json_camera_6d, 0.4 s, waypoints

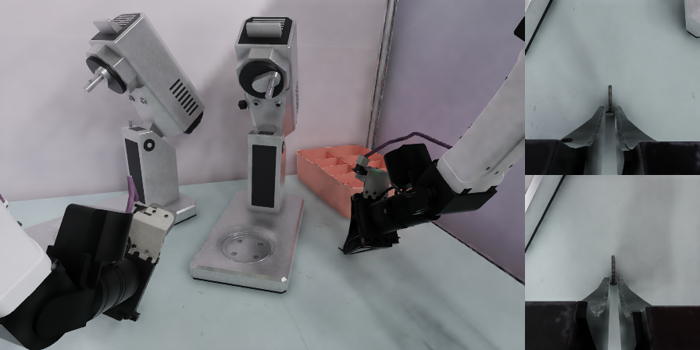R 173 142 658, -44 35 83, 90 10 43, 7. L -208 184 532, -1 13 99, 93 38 -4, 7. Camera 399, 2 -92 -38
{"right": {"position": [0.173, 0.142, 0.658], "rotation": [-0.065, -0.931, 0.358, 0.897, 0.103, 0.430], "gripper": 0.007}, "left": {"position": [-0.208, 0.184, 0.532], "rotation": [0.378, -0.917, 0.127, 0.926, 0.376, -0.042], "gripper": 0.007}}

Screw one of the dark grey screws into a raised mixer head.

{"right": {"position": [0.171, 0.135, 0.653], "rotation": [-0.155, -0.934, 0.323, 0.910, -0.008, 0.414], "gripper": 0.000}, "left": {"position": [-0.208, 0.177, 0.529], "rotation": [0.281, -0.949, 0.141, 0.959, 0.275, -0.064], "gripper": 0.000}}
